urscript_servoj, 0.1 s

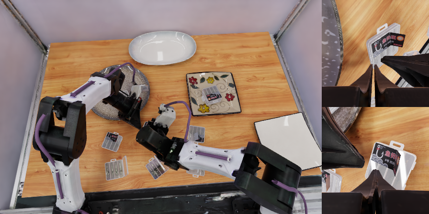R joints 61 115 64 3 29 66, 283 91 28, 71 28 -64, -8 -88 -47, 0. L joints -14 125 86 -57 43 18, 311 121 27, -24 -64 -73, -39 -62 68, 0. Camera 50 43 795, 40 -1 -91, -2 -100 0
servoj([1.0655, 2.0041, 1.1222, 0.0508, 0.5115, 1.1560]) # right
rq_move(255) # right
servoj([-0.2377, 2.1832, 1.4960, -0.9874, 0.7440, 0.3207]) # left
rq_move(255) # left

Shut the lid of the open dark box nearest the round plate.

servoj([1.0636, 2.0150, 1.1006, 0.0558, 0.5091, 1.1596]) # right
servoj([-0.2515, 2.1870, 1.5730, -1.0430, 0.7340, 0.3130]) # left
